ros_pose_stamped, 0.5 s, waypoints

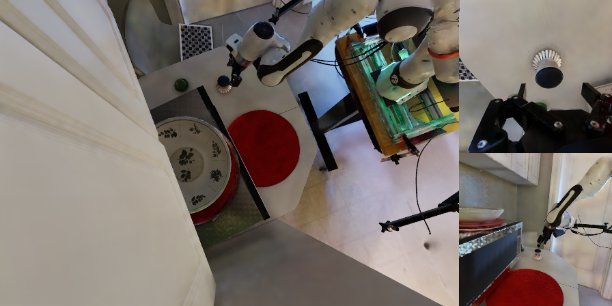R 657 -305 122, 32 -10 -94, 28 96 -1, 88. Camera 842 193 1249, -5 -14 -99, -94 35 0
pose: {position: {x: 0.6569, y: -0.3052, z: 0.1225}, orientation: {x: 0.141, y: 0.975, z: -0.027, w: 0.170}}
gripper: {position: 0.0878}

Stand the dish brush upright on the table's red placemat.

pose: {position: {x: 0.6797, y: -0.3132, z: 0.0554}, orientation: {x: 0.142, y: 0.975, z: -0.025, w: 0.168}}
gripper: {position: 0.0876}
